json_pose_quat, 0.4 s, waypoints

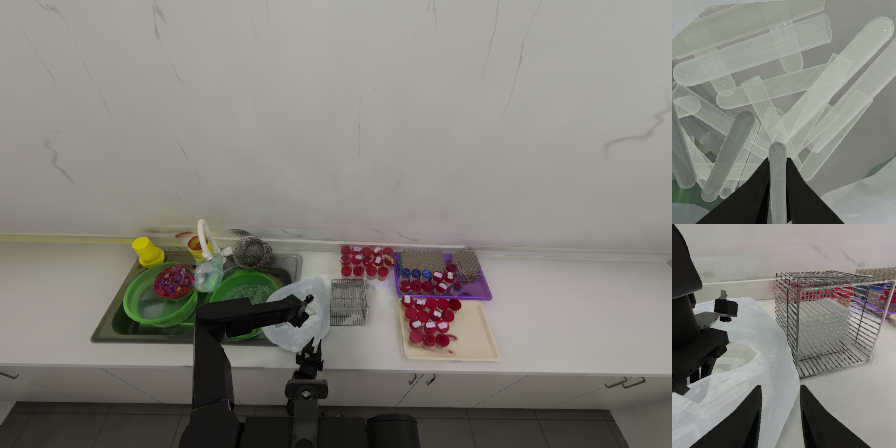R 356 -4 118, 96 -25 -14, -26 -97 0, 26. L 466 90 28, -1 1 -100, -60 -80 0, 10. Camera -71 -41 1234, 69 -2 -73, 0 -100 3
{"right": {"position": [0.356, -0.004, 0.118], "rotation": [0.084, 0.748, -0.099, 0.650], "gripper": 0.026}, "left": {"position": [0.466, 0.090, 0.028], "rotation": [0.003, -0.948, 0.318, 0.005], "gripper": 0.010}}

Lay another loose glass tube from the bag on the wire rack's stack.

{"right": {"position": [0.356, -0.003, 0.118], "rotation": [0.084, 0.749, -0.099, 0.650], "gripper": 0.027}, "left": {"position": [0.457, 0.055, 0.094], "rotation": [0.003, -0.969, 0.249, 0.003], "gripper": 0.007}}
